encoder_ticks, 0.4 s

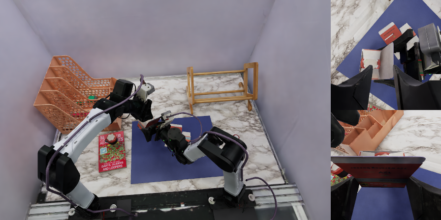R joints 47 110 39 68 10 18, 345 36 105, 80 60 -6, 55 -77 -31, 81. L joints -30 96 85 -34 24 6, 353 38 208, 37 -67 -64, -76 -62 21, 37. Camera -127 -18 934, 56 -2 -83, -7 -100 -2
2578,3295,2488,2818,2162,2257,81,1708,3135,3017,1665,2323,2117,37

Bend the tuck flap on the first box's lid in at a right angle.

2578,3295,2488,2815,2162,2257,70,1708,3142,3023,1663,2323,2117,37
